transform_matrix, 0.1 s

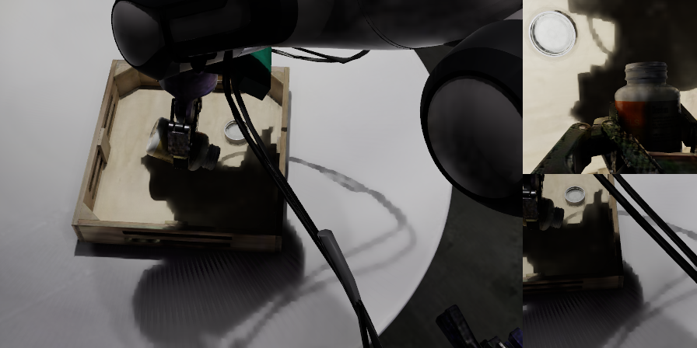R 669 83 61, -13 22 -97, -78 58 24, 55. Camera 160 278 806, 47 -30 -83, -54 -84 0
matrix: -0.614 -0.779 -0.130 0.669 -0.783 0.581 0.221 0.083 -0.097 0.238 -0.966 0.061; gripper: 0.055

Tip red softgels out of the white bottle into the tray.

matrix: -0.781 -0.624 -0.026 0.668 -0.576 0.704 0.415 0.080 -0.240 0.339 -0.910 0.066; gripper: 0.015
